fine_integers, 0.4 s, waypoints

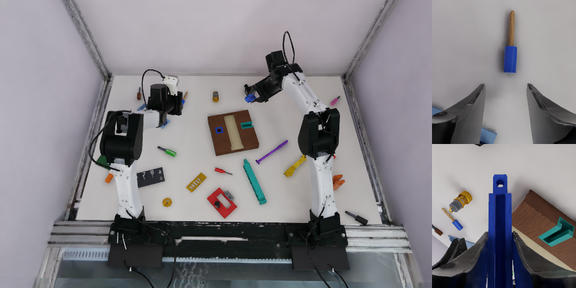R 532 -113 120, 41 23 -88, -70 -54 -46, 24. L 542 220 50, 81 -23 -53, -25 -97 3, 44. Camera -185 27 990, 49 1 -87, 1 -100 -1
53157,-11300,11961,-24265,12206,-3793,2399,54159,22050,4952,26070,-3061,14323,4372

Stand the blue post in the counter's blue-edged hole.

48763,-5709,12571,-23084,14211,421,0,55409,20871,6727,25390,-3696,15051,4278
